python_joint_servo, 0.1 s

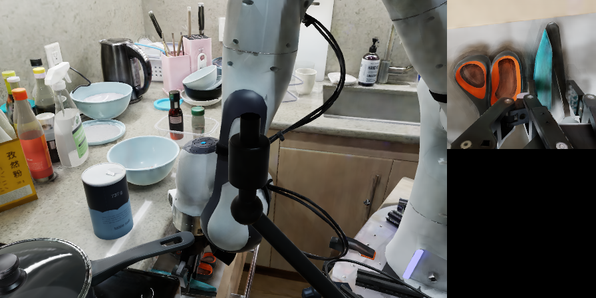R joints 36 34 2 -141 13 184 5, 384 275 -104, 10 7 -99, -36 93 3, 38. Camera -28 641 523, 57 -67 -48, -76 -65 0
arm.servo_j([0.630, 0.601, 0.033, -2.468, 0.228, 3.217, 0.083])
arm.gripper.move(0.038)

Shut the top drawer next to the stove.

arm.servo_j([0.655, 0.510, 0.003, -2.500, 0.222, 3.136, 0.082])
